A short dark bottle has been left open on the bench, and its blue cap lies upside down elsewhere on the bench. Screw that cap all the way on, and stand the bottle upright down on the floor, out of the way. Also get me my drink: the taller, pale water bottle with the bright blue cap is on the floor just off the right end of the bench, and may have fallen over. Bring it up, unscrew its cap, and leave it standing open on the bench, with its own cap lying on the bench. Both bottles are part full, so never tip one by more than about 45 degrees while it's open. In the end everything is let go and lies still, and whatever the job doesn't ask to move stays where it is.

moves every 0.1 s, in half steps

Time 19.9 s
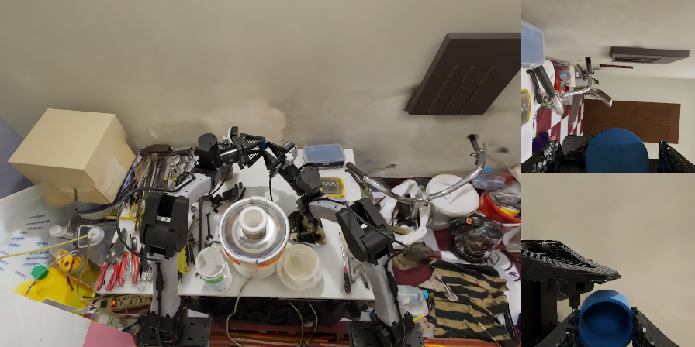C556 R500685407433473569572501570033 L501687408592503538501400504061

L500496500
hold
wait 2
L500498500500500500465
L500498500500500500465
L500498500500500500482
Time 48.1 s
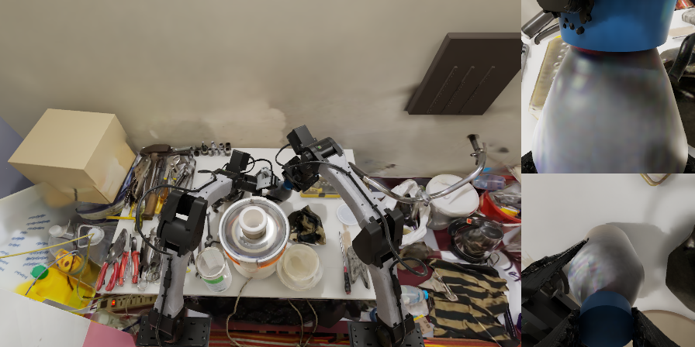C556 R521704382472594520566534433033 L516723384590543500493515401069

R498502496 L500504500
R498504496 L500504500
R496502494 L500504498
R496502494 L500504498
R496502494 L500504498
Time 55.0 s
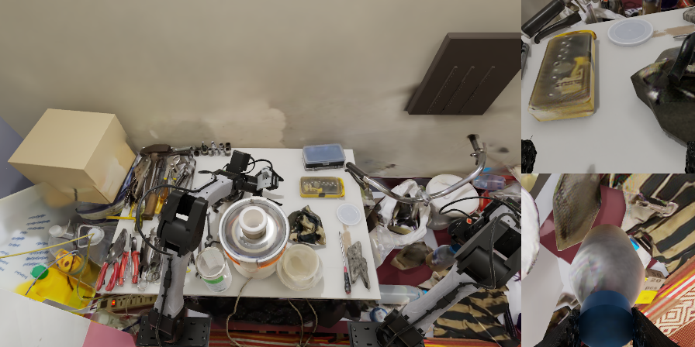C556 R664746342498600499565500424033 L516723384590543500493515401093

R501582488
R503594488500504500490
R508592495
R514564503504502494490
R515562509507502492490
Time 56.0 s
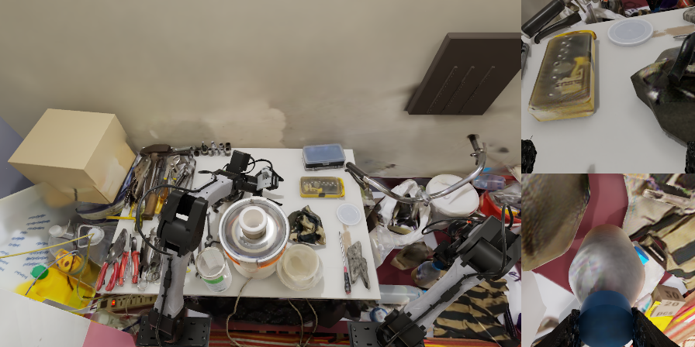C556 R663778338497600497564500423033 L516723384590543500493515401093

R511554509504500496490
R508548507
R507538509
R511522511
R511518511
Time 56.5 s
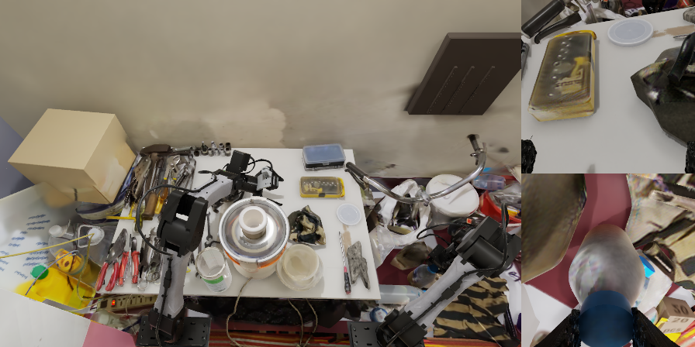C556 R663787337497600497564500423033 L516723384590543500493515401093

R511516511
R511518513
R511512513
R511510513
R513508515
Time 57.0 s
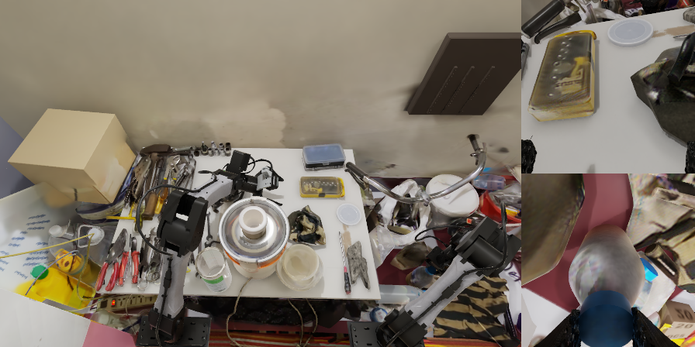C556 R662790337496600497564500423033 L516723384590543500493515401093

R515512517504500496490
R513514515
R513508515
R511506515
R511506513
R509506513
R509506513
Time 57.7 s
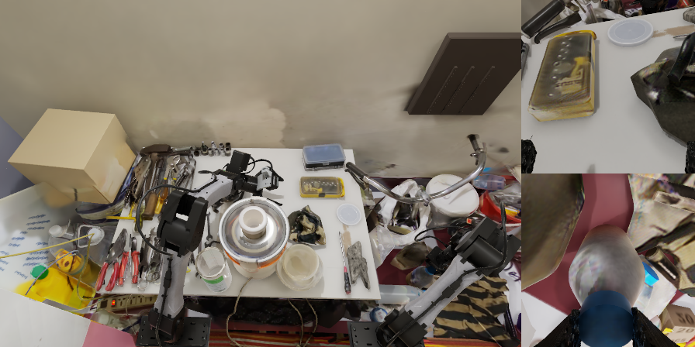C556 R663791337497600497564500423033 L516723384590543500493515401093

R509506513
R507506511
R505506508
R504506506
R504506506
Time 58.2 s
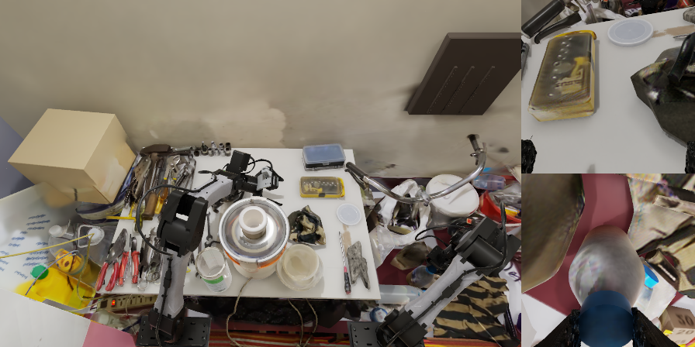C556 R664791338497600497564500423033 L516723384590543500493515401093

R504506506502500498534
R504506506502500498534
R502504504502500498521
R498498502
R496496500
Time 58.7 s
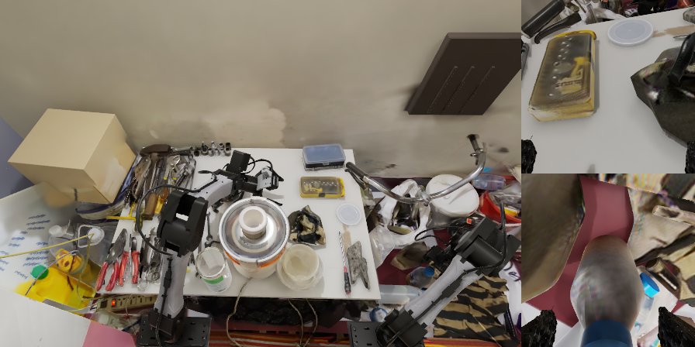C556 R665793339499600499563500423066 L516723384590543500493515401093

R494496498
R487472491
R479448486
R456436469498520504528
R447422464500540502528
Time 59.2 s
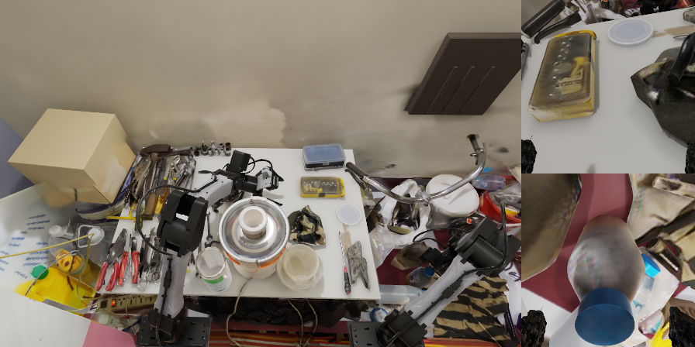C556 R660790334496600496560499420086 L516723384590543500493515401093

R439438459502558502515
R433464457502570502500
R431490459502576502500
R433502463502578502500
R450512476504570498500
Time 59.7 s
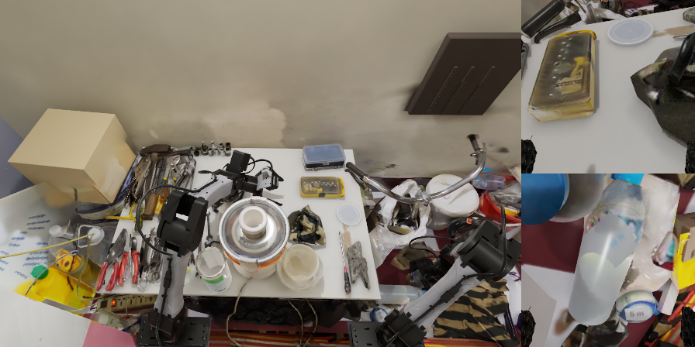C556 R644789322489599493522496403093 L516723384590543500493515401093

R467518489508560495500
R488532505509540493500
R497546512508526495500
R499558510506514496500
R494564506504508500500
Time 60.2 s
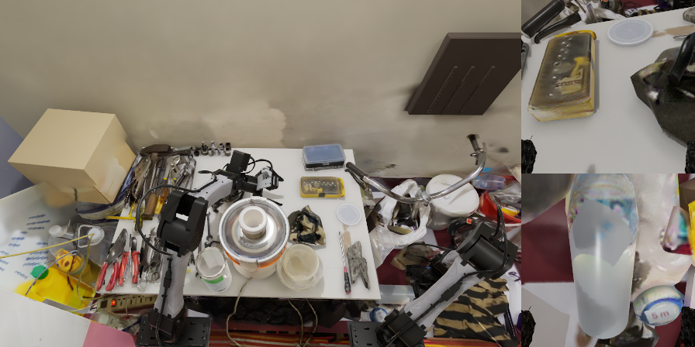C556 R640797320490599497500497400093 L516723384590543500493515401093

R501540510
R507518515
R507502515
R501498508
R498498506
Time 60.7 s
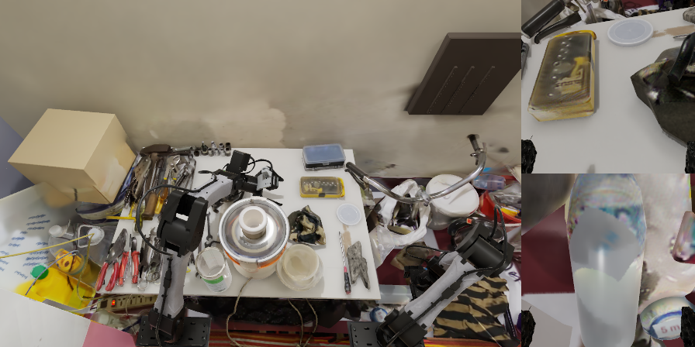C556 R641801321491600499499499400093 L516723384590543500493515401093

R496498504
R496498504
R496498502
hold
R484516497514498501500
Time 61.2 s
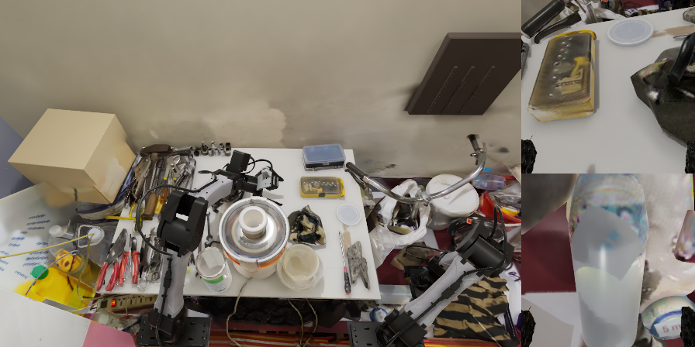C556 R641801321491600500499500400093 L516723384590543500493515401093

R473534492528496502500
R463554487534496503500
R465564487532496502500
R486546501526496498500
R505536516523496494500
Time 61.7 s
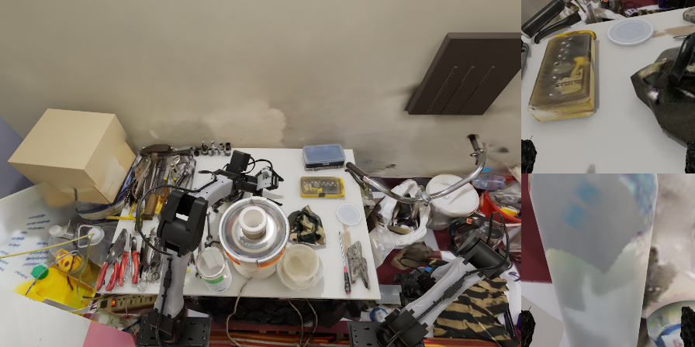C556 R633810319487598514498514401093 L516723384590543500493515401093

R510530521517496493500
R507534513510496495500
R504526506506496496500
R504522504504498496500
R504518504
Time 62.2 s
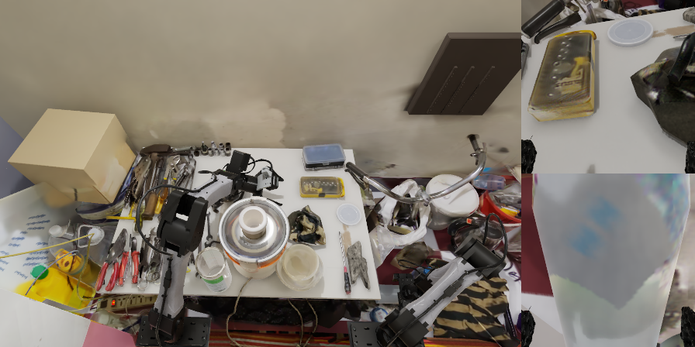C556 R634815321489598519499519402093 L516723384590543500493515401093

R502520504
R498520504
R496522504
R496520504
R496514502
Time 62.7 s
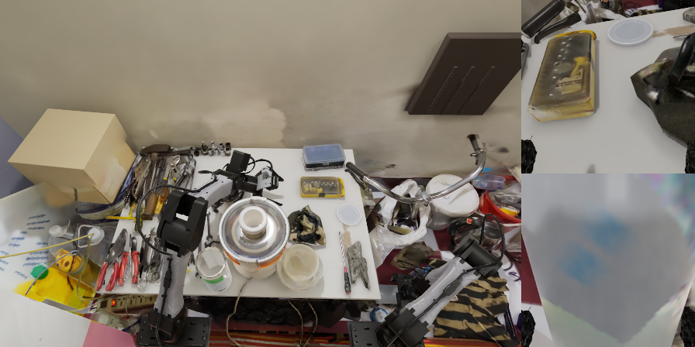C556 R634819321489598519500519402093 L516723384590543500493515401093

R498508500
R498506500
R498506498
R496504498
R494504498
R496504498
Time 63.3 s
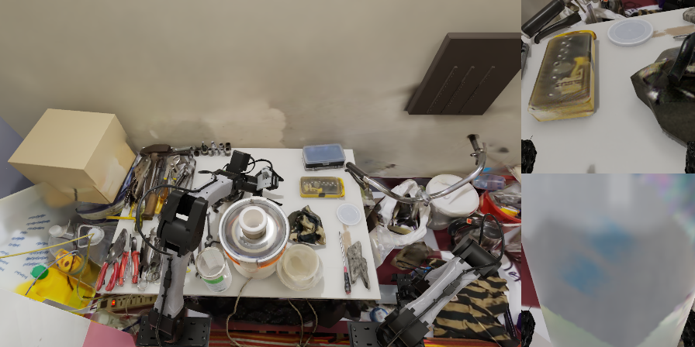C556 R634819322490598519500519402093 L516723384590543500493515401093

R496502498
R496502498
hold
hold
R498500498500500502461
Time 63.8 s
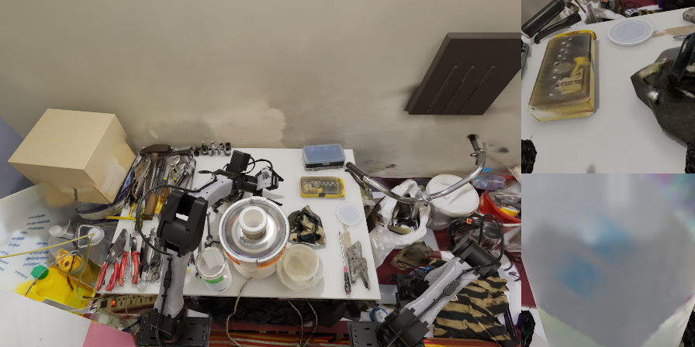C556 R634820322490598519500519402084 L516723384590543500493515401093

R498500498500500502461
R498500498500500502480
R500498500500498500486
R500498500500498500486
R500498500500500500486
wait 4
R500470496
R499442490
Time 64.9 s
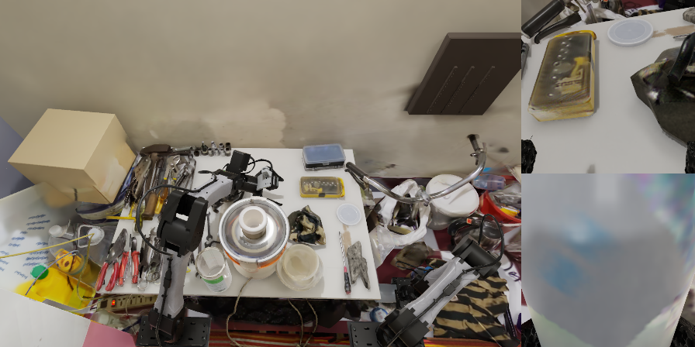C556 R632819321489598519499519402070 L516723384590543500493515401093

R492394471500498506490
R495356465499498510490
R495336462503492514490
R481334456504484520490
R464338469507464515490
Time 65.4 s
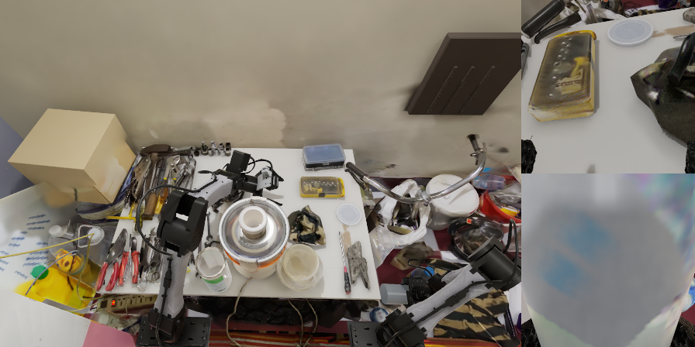C556 R632792314485597520501521402070 L516723384590543500493515401093

R451338480509448509490
R454352505512436495490
R464366521517430485490
R465386534518426477490
R465396536518426473490
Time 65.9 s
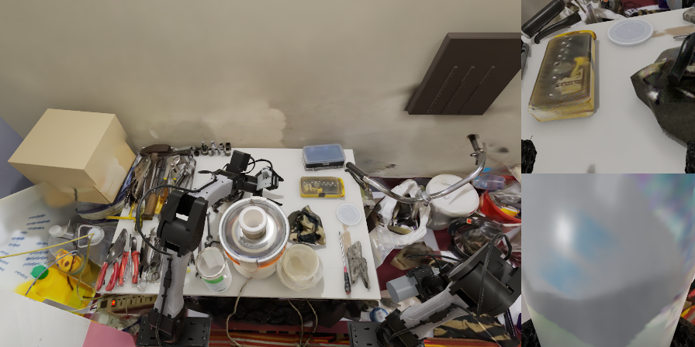C556 R629765318489596525540528412070 L516723384590543500493515401093

R467404540518428467490
R473406544519430463490
R476408548521432459490 L485486513506494504473
R480408549521432457490 L468472526514488507473
R480410553522434453490 L445438544515474517485
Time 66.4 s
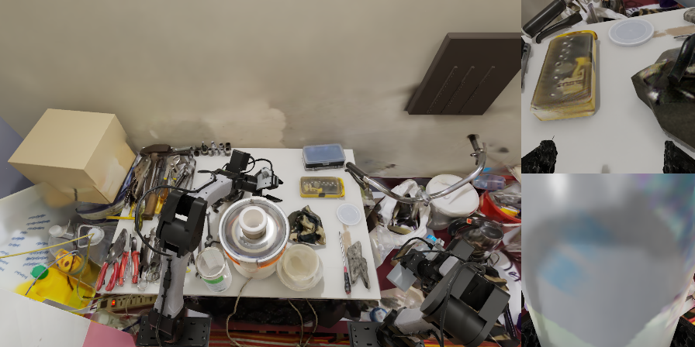C556 R622748328497593536578525443070 L515721385589545502495516401067

R480408557522434451490 L423408560514460525500
R477404564524434450490 L411388560499444534500
R479396573528434450490 L412378554485432537500
R477384589532434448490 L420390522467426538500
R476370605538434449490 L424408498453420539500
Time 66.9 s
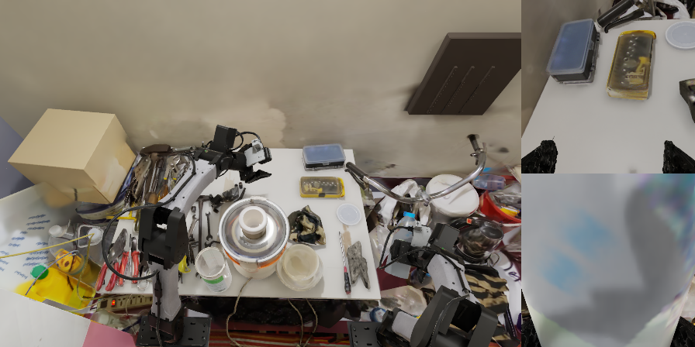C556 R612736338499589545598509485070 L503694394576558530523519405067

R463358622542436453490 L422430466445418540500
R452352627543438457490 L420442446441416542500
R438352632544446471490 L420456412446420546500
R428358631542454481490 L416460393454424553500
R414372626536464501490 L417482400464440555500
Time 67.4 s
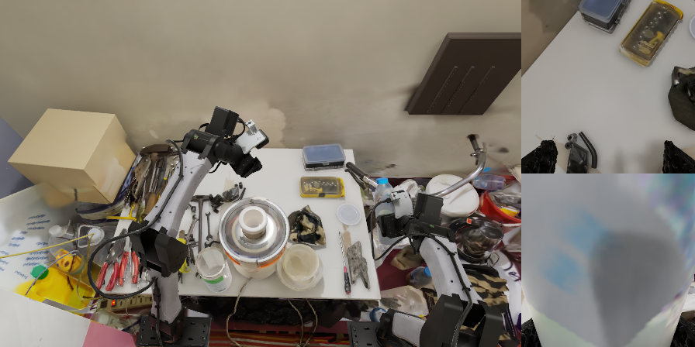C556 R598716359491580560597493524070 L492676383546580539559505419067

R399380621531468516490 L420494416476454554500
R383386616526472532490 L436514449483468541500
R371388613523476544490 L450524472488478529500
R358396608522474550490 L466516493495486520500
R348404601520470552490 L480508503499490512500
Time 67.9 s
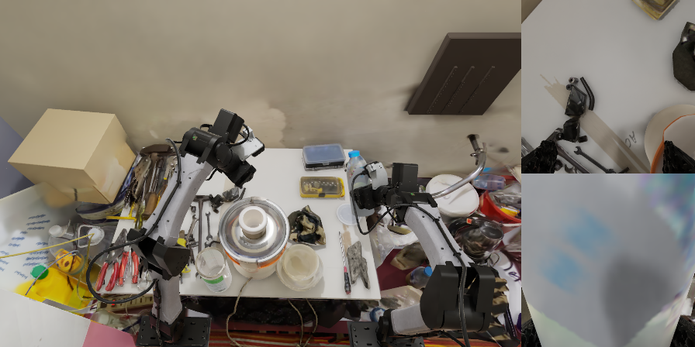C556 R575706377465574558590510542070 L485675373526590535568509427067

R339416594527460546490 L485504507501492510500
R333418594535454543490 L489506509503492508500
R327424587550444534490 L493506510502494506500
R323424581562438529490 L497508508
R326426569572434525490 L502508504
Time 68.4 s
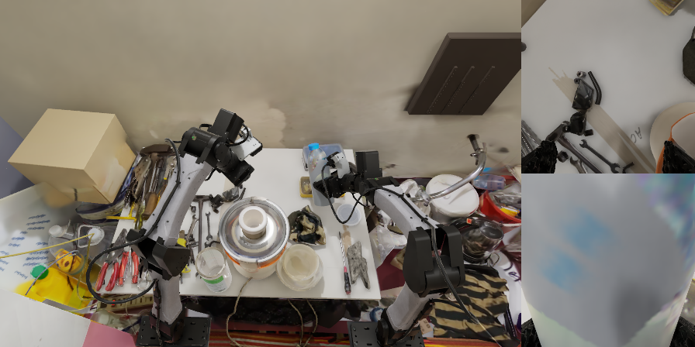C556 R545710387437563545571524566070 L483675374522590537570512429067

R329428557581430522490 L504508504
R334430542589430521490 L504508502
R337430532595430519490 L504508504
R341434514599432519490 L504508504
R343436506601432522490 L504506504
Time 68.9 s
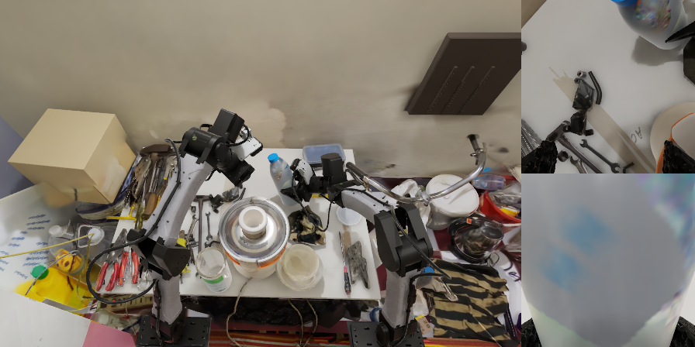C556 R516718388417547531537504593070 L483675374522590537570512430067

R352438501595440523490 L504506504
R360440500588446525490 L502506504
R385434509574462524490 L502506504
R406428519560476523490 L502504502
R440420526549486522490
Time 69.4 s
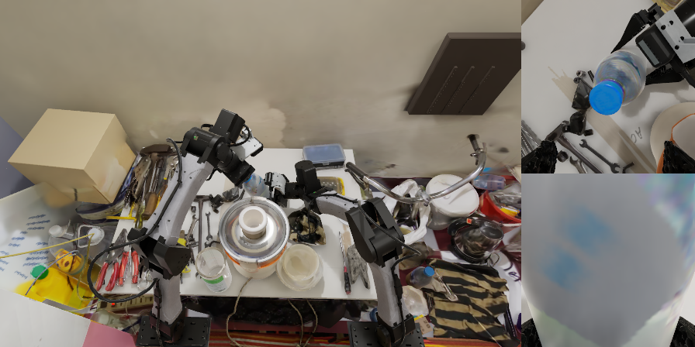C556 R495723385409536519512480597070 L483675374521591536570512429067

R464422525539492519490
R478422524535494519490
R480420523533496516490
R482422523531496516490
R482424523531496516490
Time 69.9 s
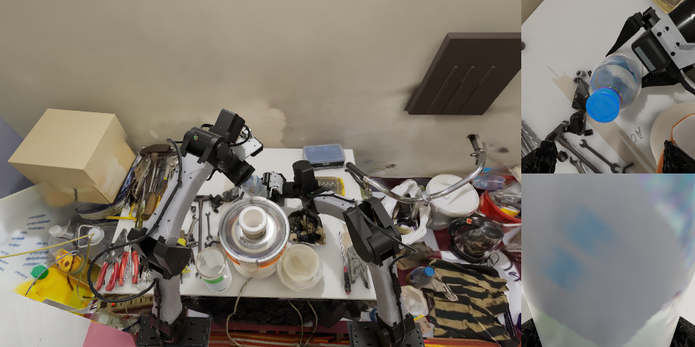C556 R493721386408533520512476596070 L483675374521591536570512429067

R482428521529496516490
R487444513523496514490
R492464505515498509490
R496478502508498505490
R498488502
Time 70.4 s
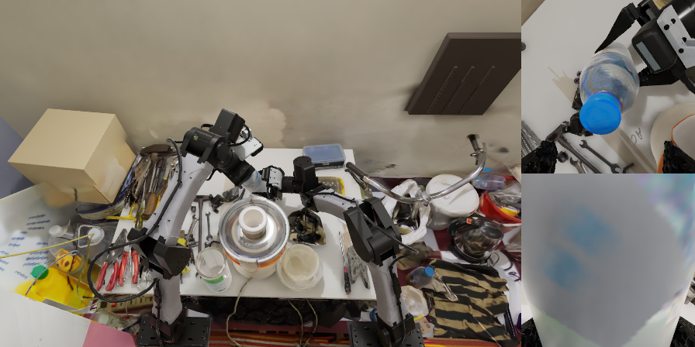C556 R491714388406526521512466593070 L483675374521591537570512429067

R500492500
R500494500
R500496500
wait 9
R502506504 L499518512496502502500
R505516508 L500538524494502504500
R507526513 L502554532492500505500
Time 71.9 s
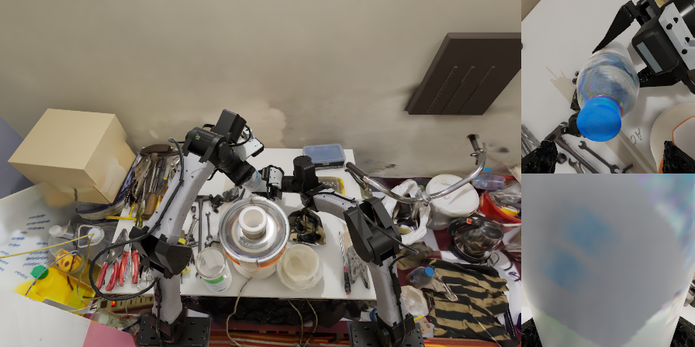C556 R491714388406525521511466593070 L484678375521591535570511429067

R507536515 L504560532492502505500
R509538513 L500546526496502504500
R509548515 L500536522
R511554513 L500530522
R511554513 L499528520
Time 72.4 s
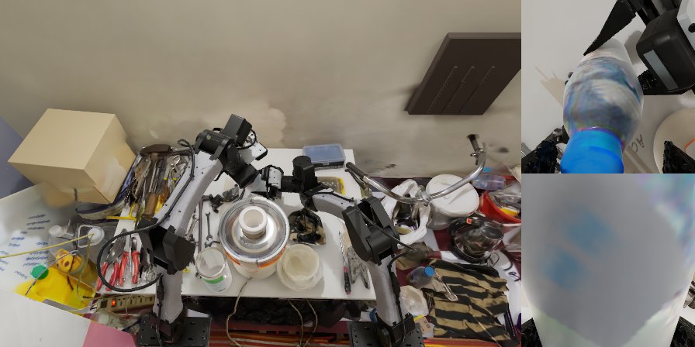C556 R490715389405525521511465593070 L486688378519593531569510428067

R511548511 L497518518
R511540511 L497510516
R513534511 L497504516
R511532511 L497508514
R513534511 L495510514
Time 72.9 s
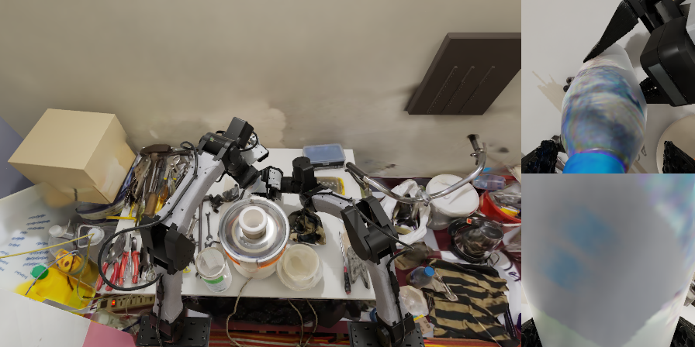C556 R490716389405525520511465593070 L487691380519593532569510428067

R513534511 L495512512
R513532509 L495508512
R508522505 L493504510
R502508500 L493498508
L492498505
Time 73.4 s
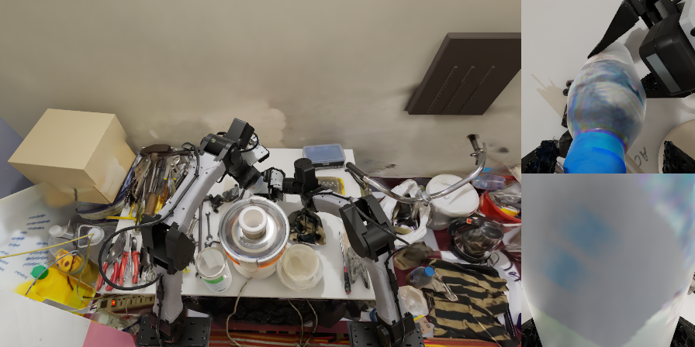C556 R492721391406526521512466593070 L487693381520593532569510428067

R498498498 L492498503
L492498503
L492500503
L492500503
L494500502
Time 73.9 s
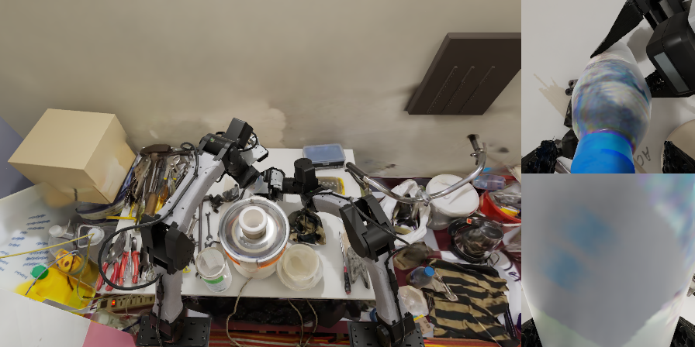C556 R492720391405525521511466593070 L486693382519593532569511428067

hold
hold
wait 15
L498490500
L496486500
L496486500500500500460
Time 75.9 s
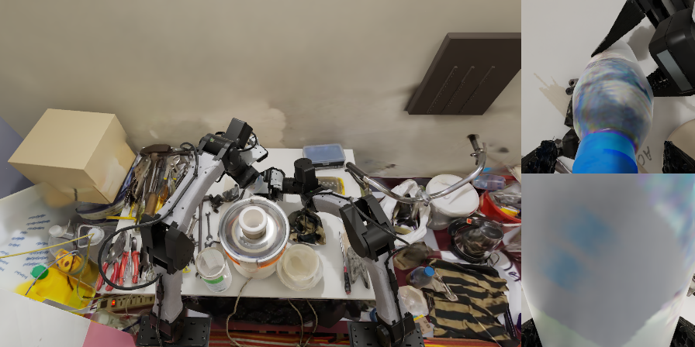C556 R492720391405525521511466593070 L486693382519593532569511428057

L496486500500500500460
L496486498500500500472
L496486500500500502485
L496488502502498502486
L496490504502498502486
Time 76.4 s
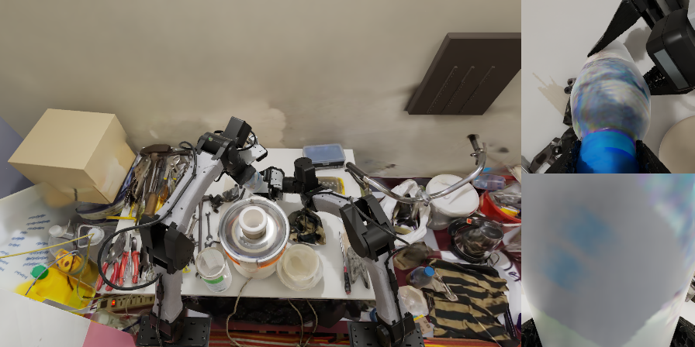C556 R492719391405524520510464593070 L486691381520593531568509428034

R502510500 L496496504
R502512500 L498498504
R504512500 L498498504
R504512500 L498498504
R504512500 L498498504
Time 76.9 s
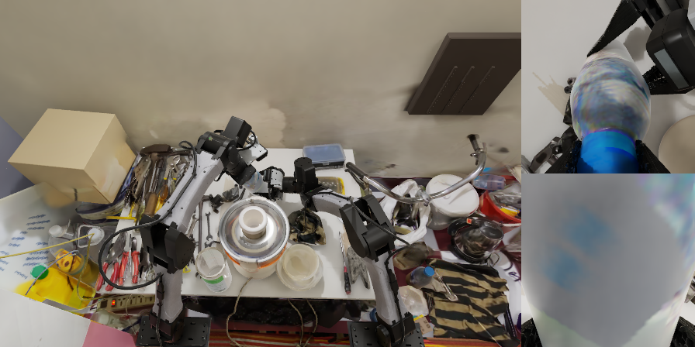C556 R492719391405524520510464593070 L486691381520593531568509428034

R502512500 L498498504
R504512500 L498498504
R504512500 L498500504
R504510498 L498498504
R502510498 L498498504
R502510498 L498500504
R502510498 L498498504
R502510498 L498500504
R502510498
R504510498
R502510498
R502508498 L498498504
R502506498 L498496504
R502506500 L498496504
R502506500 L498496504
R502506500 L498496504
R502504500 L498496504
L498496504
L498496504
L498496504
L500498504498496496490
L500500504495492492490
L500500504489472485490
L500500504486452479490
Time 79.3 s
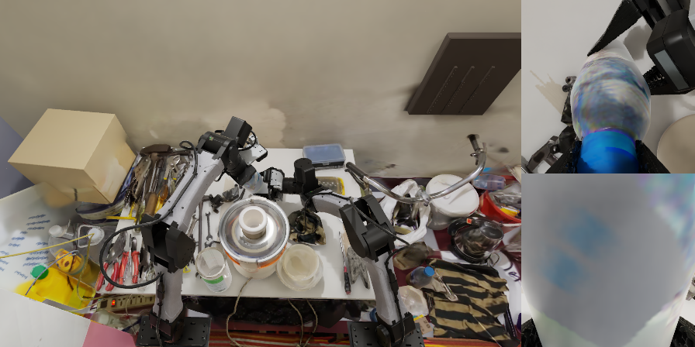C556 R492720390405525520510465593070 L486692381520593530570508429034

L500498504478424470490
L500496506475400462490
R500496504 L497496508473384460490
R500494504 L495496508469374456490
R500494506 L496494506469372456490
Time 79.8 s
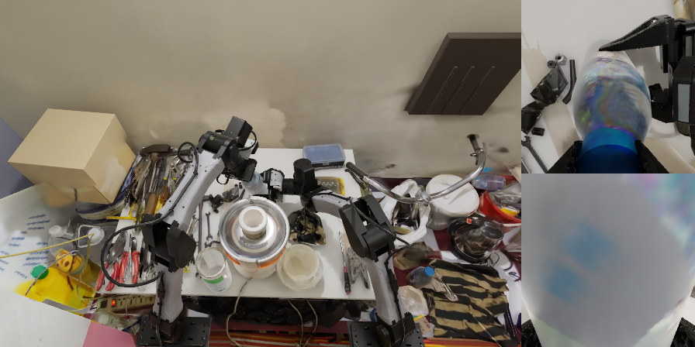C556 R492721389405525519510468594070 L486692380521594528595487473033

R502494506 L496494506469376456490
R500494506 L496492504471382458490
R500494504506500500490 L496490502471388458490
R500494502506498502490 L496484498473396460490
R500492500506498502490 L496482496475400460490
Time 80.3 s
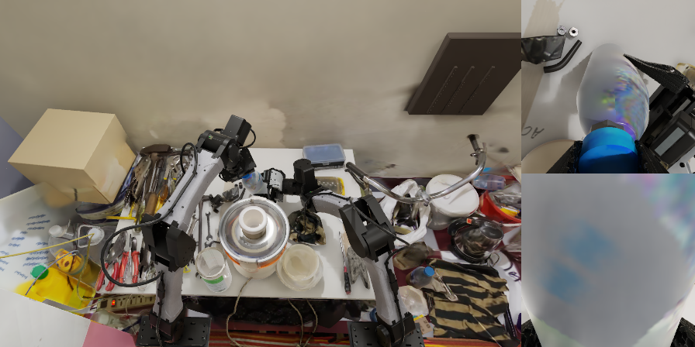C556 R493723391407529523514469594070 L485690383519593532586468540033

R494484496508494505490 L499484488475416464490
R490478493510492507490 L506494470470432468490
R490478493510492507490 L509486461472452472490
R490478493508492507490 L508482452472464478490
R490478495508492507490 L506498448471480484490
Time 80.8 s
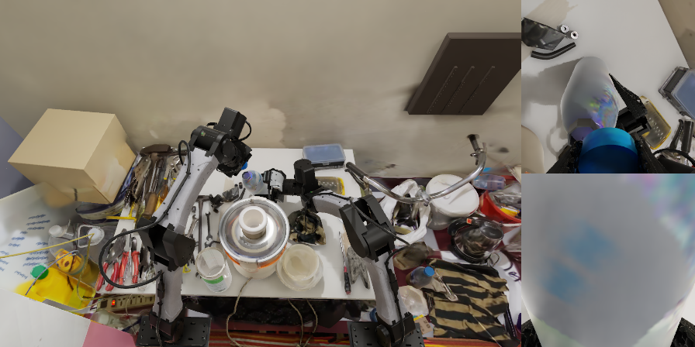C556 R493723391407529523513468594070 L484682385520590539558457569033

R490478495506494506490 L508516450471490490490
R492480497506494506490 L508536452468498494490
R494482500506496506490 L509534455470502496490
R494484502506498504490 L511534457472504496490
R496488502 L511532459474506496490
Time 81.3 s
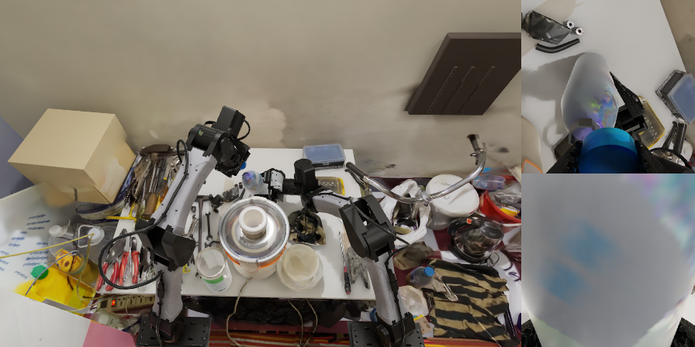C556 R492721390406526520511466593070 L483681383519591538554458573033

R498492504 L513534465476506494490
R500496504 L514530471478506494490
R500496504 L514526479482504495490
R500496502 L509524485488504497490
R500496502 L506518494492502499490
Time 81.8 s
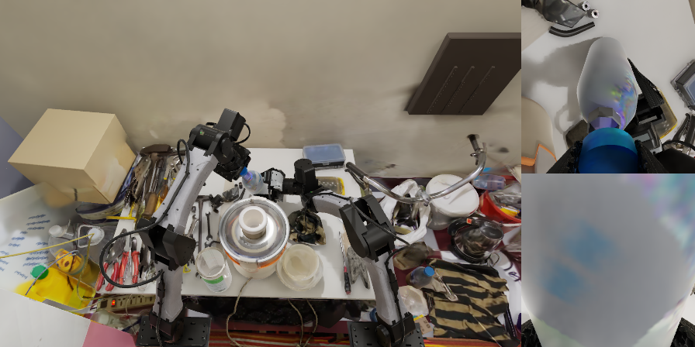C556 R492721390406526521511465593070 L484684379522593529554464576033

R500496502 L504510498
R500496502
R500496502 L502496504
R500496502 L502492504
R500496502 L502492504
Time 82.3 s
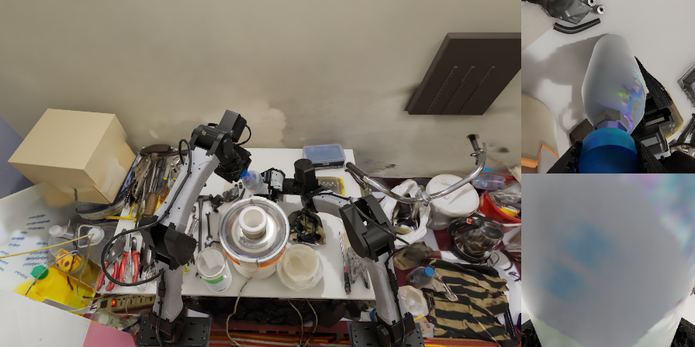C556 R492721390406526521511465593070 L484685379522594527555466576033

R500496504 L502492504
L500494502
hold
hold
hold
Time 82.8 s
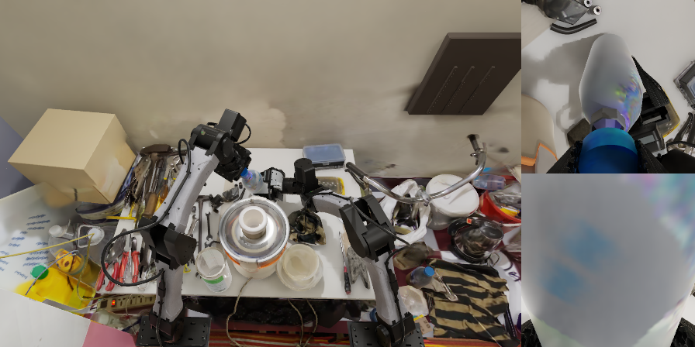C556 R492720391405525521511465593070 L485684379522594528554465576033

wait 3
R502504502494500502490 L474498502
R504506504490498505490 L450498504
R506508506485496507490 L412516520502504506490
R508514507483494509490 L383532531501510510490
R510522507479492508490 L388548550507520517490
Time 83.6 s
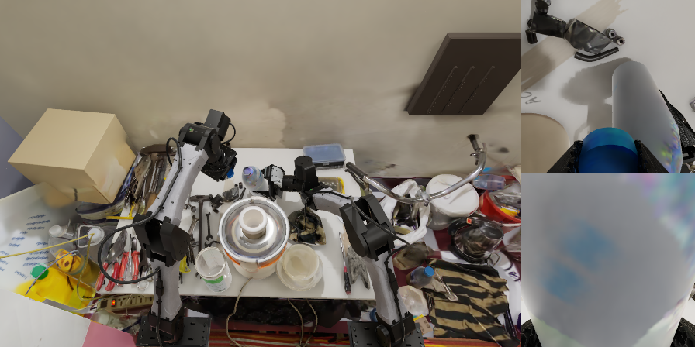C556 R492718392405523519512470595070 L470691383517596523554471579033

R512526507479492508490 L403556567512528521490
R510524505479492508490 L420576578512532527490
R508522503479490508490 L423602589508532531490
R508520503481490509490 L429630587498528530490
R508520503481490511490 L430640581494524528490
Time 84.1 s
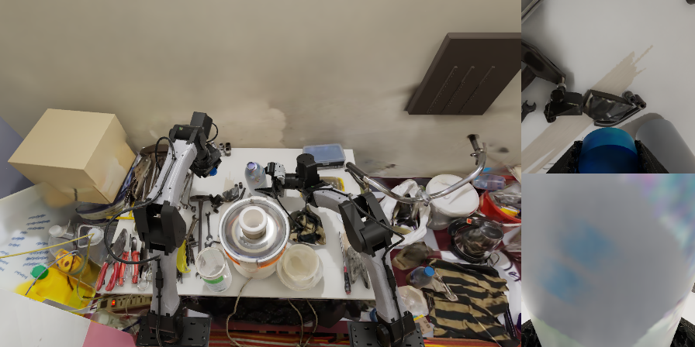C556 R493720394403520514511482598070 L455709395508598520568480571033

R510522503481490511490 L449636568488518521490
R510524503481490511490 L465622564489514513490
R510524503481490509490 L478588551493510510490
R510524503481492509490 L482568529493508508490
R510524503481492509490 L483546513496506506490
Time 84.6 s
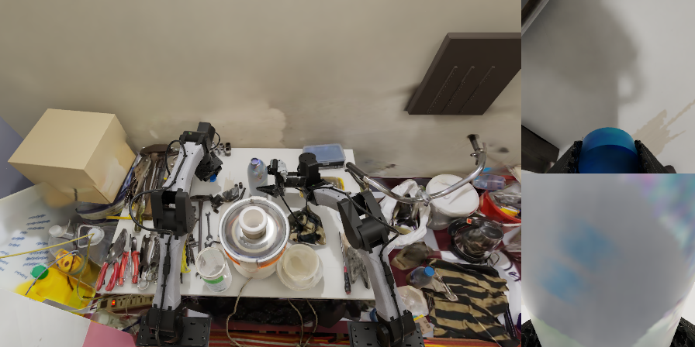C556 R494721396402516510509493599070 L451732405503599511573490568033

R510528503481492509490 L485534507496504506490
R508526501485492507490 L486534505498502504490
R508524499492494505490 L486540505498502504490
R506518494496496504490 L484544501496502504490
R504516494 L484552501494502506490
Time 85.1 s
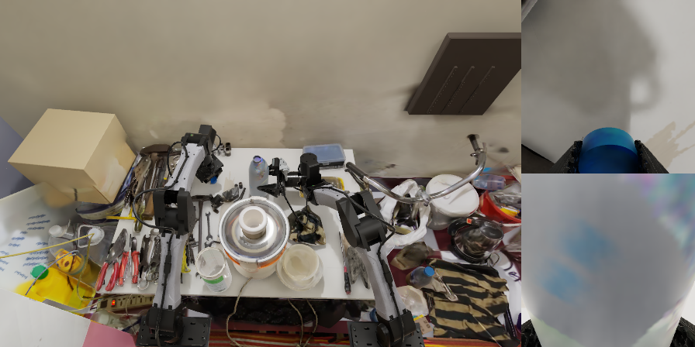C556 R495722397401513507507499600070 L451736405503600509573492568033

R504518494 L484548499494502506490
R506522494 L486538499496502504490
R506522496 L486522501
R506522496 L486514501
R504514498 L486514499
